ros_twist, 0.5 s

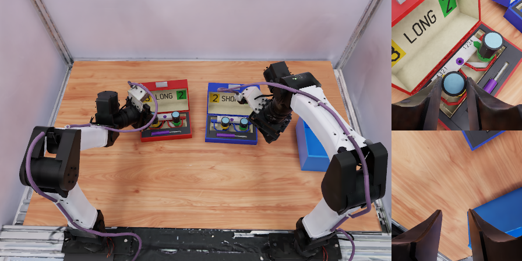R 295 -211 155, 15 20 -97, 82 -57 1, 35. L 412 176 82, 65 -65 -40, -69 -72 3, 29. Camera -184 -10 942, 53 3 -85, 3 -100 -2

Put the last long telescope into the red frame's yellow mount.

right_twist: {linear: {x: 0.000, y: 0.000, z: 0.000}, angular: {x: 0.00, y: 0.00, z: 0.00}}
right_gripper: {position: 0.035}
left_twist: {linear: {x: 0.001, y: 0.000, z: 0.006}, angular: {x: -0.04, y: -0.01, z: -0.67}}
left_gripper: {position: 0.018}
